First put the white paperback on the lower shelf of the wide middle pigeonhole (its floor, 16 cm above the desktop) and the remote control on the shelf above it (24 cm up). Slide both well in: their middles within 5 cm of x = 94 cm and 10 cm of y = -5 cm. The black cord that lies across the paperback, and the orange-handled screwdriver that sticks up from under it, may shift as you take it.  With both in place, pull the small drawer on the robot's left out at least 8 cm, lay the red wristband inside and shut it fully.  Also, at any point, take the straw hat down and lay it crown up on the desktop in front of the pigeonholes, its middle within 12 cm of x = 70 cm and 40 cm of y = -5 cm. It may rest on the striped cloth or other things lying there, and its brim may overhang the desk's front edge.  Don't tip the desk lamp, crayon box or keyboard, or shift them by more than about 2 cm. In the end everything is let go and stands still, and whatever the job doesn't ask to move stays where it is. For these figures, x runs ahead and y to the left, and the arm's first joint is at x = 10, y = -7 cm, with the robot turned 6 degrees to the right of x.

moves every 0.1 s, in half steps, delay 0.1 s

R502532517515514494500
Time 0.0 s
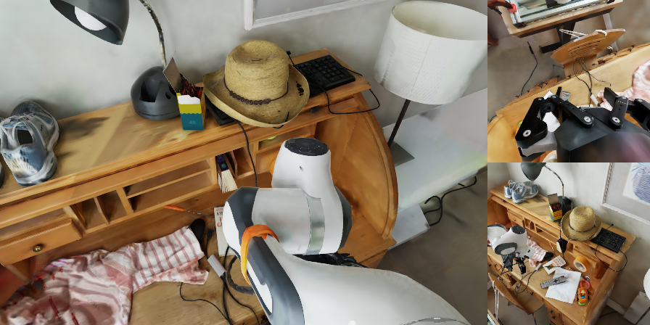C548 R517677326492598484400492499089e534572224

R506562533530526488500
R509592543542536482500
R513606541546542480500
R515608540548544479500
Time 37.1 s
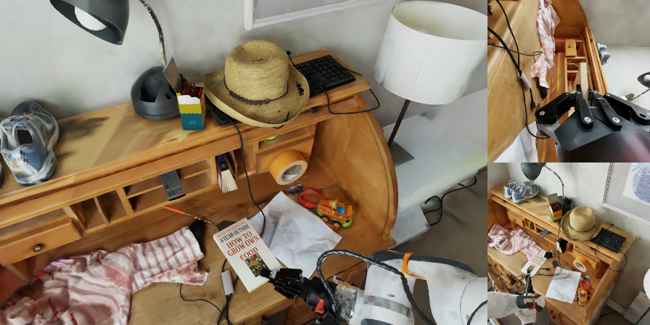C548 R507702340406496535505400502015e581598262

R368488563503516489490
R369488564503516489490
R370488566501516490490
R371490568502516492490
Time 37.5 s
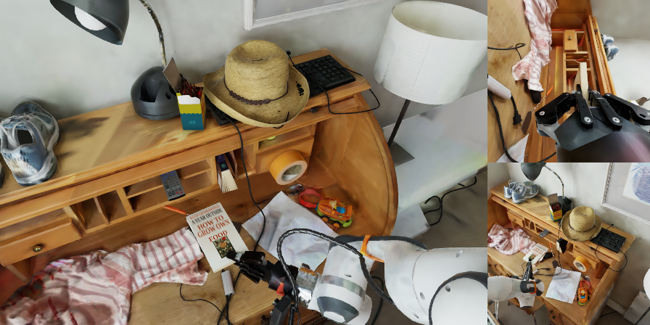C548 R486699351409498541503400502015e573597270

R413496549503512494490
R454502532504510495490e477504524
R490506519504508495490e491502509
R509510513503510496490
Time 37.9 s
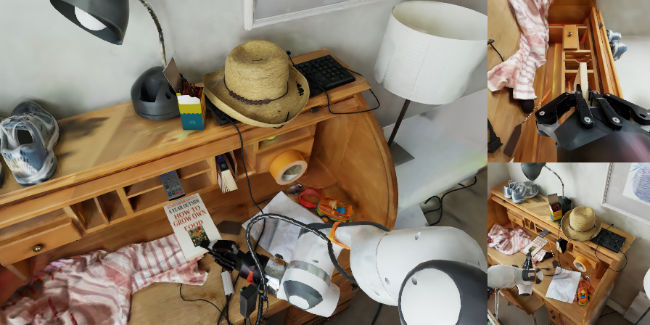C548 R471697356410499543502400501015e567597276

R513510511503508496490
R509508509503508496490
R503506505503506496490
R501504502
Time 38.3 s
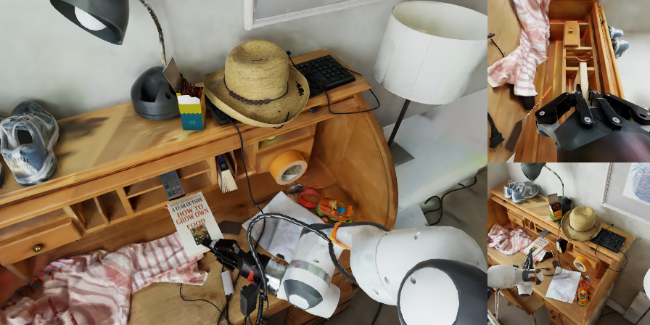C548 R473698358411500545501400501015e567597276

hold
R496500497
R495498496
R495498496
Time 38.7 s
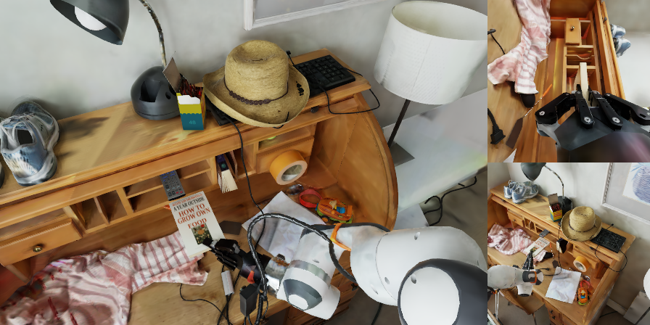C548 R473698359412500547500400500015e568598276

R497498495
R498500496
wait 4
R485502535
R468506572
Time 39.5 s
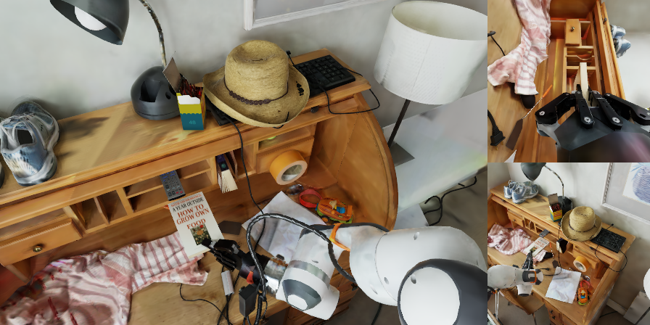C548 R473698358411500546500400500015e567598277

R453510605
R441512625
R438518634
R442526636496500505490
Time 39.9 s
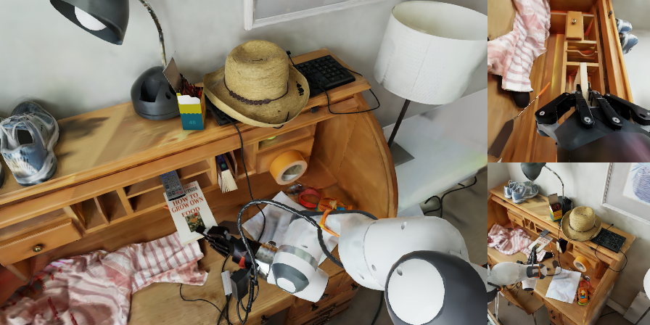C548 R467698370411501546498400498015e565602282

R452530626494500506490e461574578
R458532616494500506490e459570570
R467534598495500503490
R472532583
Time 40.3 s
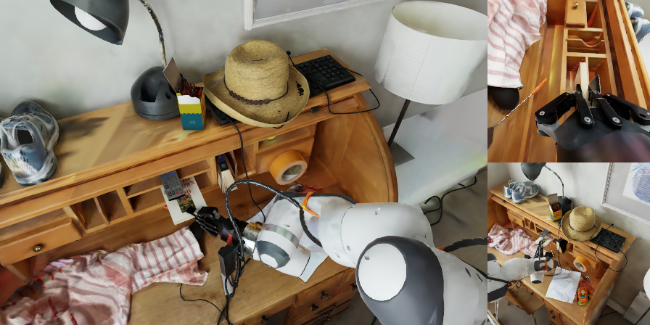C548 R459700386411500546499400498015e561610292

R477532571
R480532563494498501490
R486536549494498501490
R490538535496496500490
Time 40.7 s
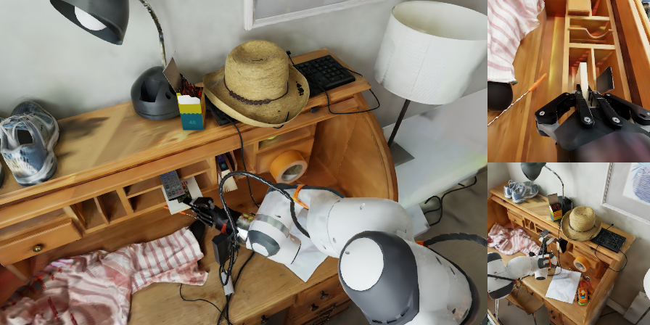C548 R456702395412499548500400498015e558616297

R494534522496496500490
R497528515496496500490
R499522510496496500490
R499518507495496498490
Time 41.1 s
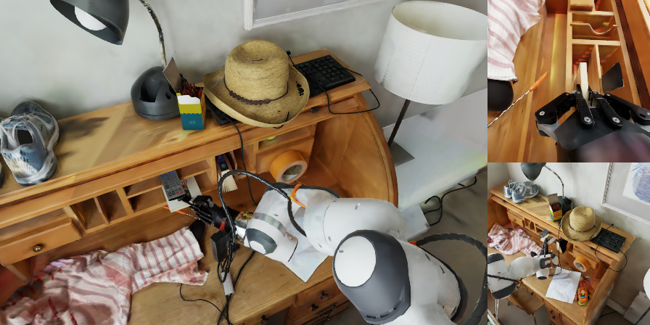C548 R455704398412499548501400498015e557619299

R498518505496496497490
R498516505496496497490
R498514505
R497510504
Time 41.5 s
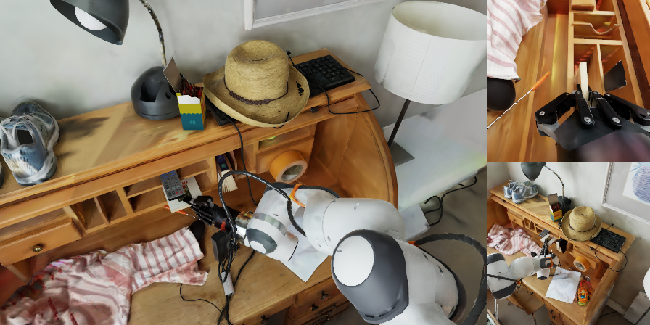C548 R455705398412500547500400499015e556620299

R496506502
hold
hold
hold
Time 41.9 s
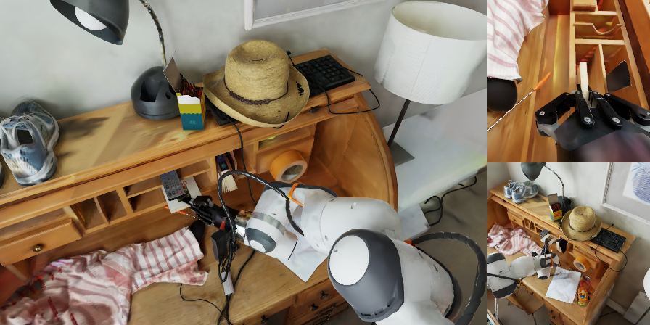C548 R454706399411500547500400500015e556620300

R502500499500500500526
R502498499500500500526
R502498499500500500525
R502500499500500500515
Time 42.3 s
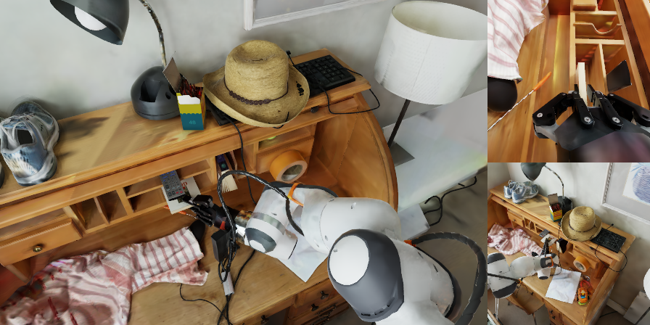C548 R454706399412500547500400500029e556620300

R501500497498500501506
hold
hold
hold
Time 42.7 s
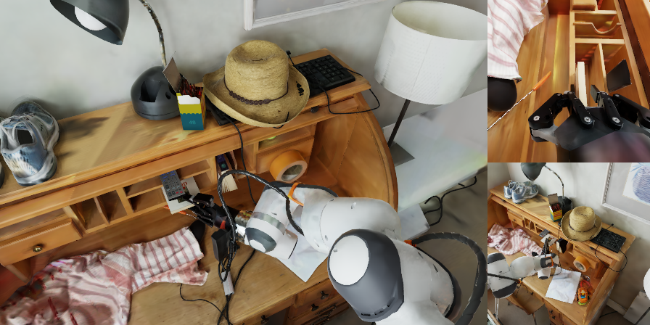C548 R454706399412500547500400500040e556620300

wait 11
R532498483
R560498468
R564494447496496488500
R559486432493492479500
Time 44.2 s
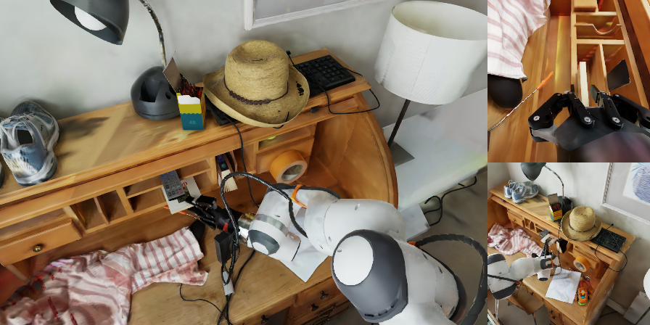C548 R458708397412502547499400502040e557619299

R525474416486486462500
R491470405480482447500
R470468398477478433500
R461468394476478427500
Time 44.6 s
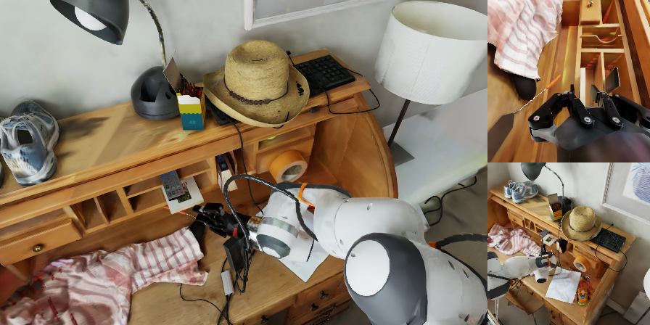C548 R462708387410517541485402508040e557608292

R457470400480478425500
R454472407485480426500
R443474412492480427500
R433476418498480426500
